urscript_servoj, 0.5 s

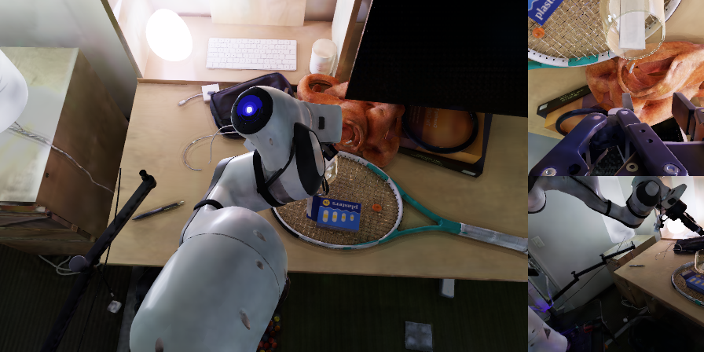R joints 31 35 -23 -97 -23 153 62, 772 120 224, 48 -26 -84, 49 87 1, 42. Camera 337 71 967, 36 16 -92, 40 -92 0
servoj([0.5494, 0.6175, -0.3953, -1.6863, -0.4046, 2.6732, 1.0849])
rq_move(134)

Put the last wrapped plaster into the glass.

servoj([0.5683, 0.5822, -0.4086, -1.7349, -0.4065, 2.6802, 1.0734])
rq_move(135)
